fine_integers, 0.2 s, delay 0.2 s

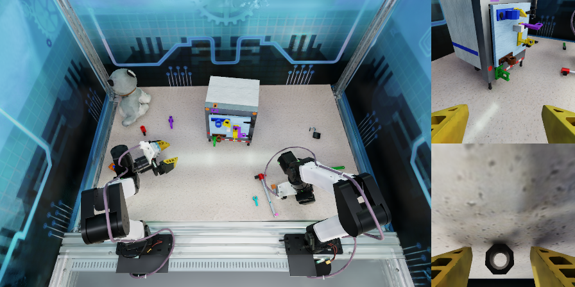R 193 -317 17, 4 -45 -89, 100 8 0, 49. L 308 214 150, 52 -84 -14, -85 -53 0, 65. Camera -151 34 984, 51 1 -86, 0 -100 -1
19317,-31665,1677,18782,20258,-4458,4868,30781,21370,14966,17374,-9661,15066,6478

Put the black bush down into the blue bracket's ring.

19305,-31679,1707,18780,20255,-4458,602,30775,21370,14943,17377,-9643,15057,6506
